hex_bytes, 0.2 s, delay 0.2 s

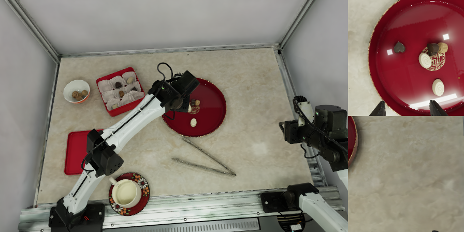R 397 720 280, -10 78 62, 99 1 15, 44. L 9 791 399, 9 91 40, 99 -3 -15, 45. Camera 927, 0 92 40, 100 0 0

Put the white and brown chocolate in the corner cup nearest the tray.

80080080080080080084279D8A98187E480C86E7FA
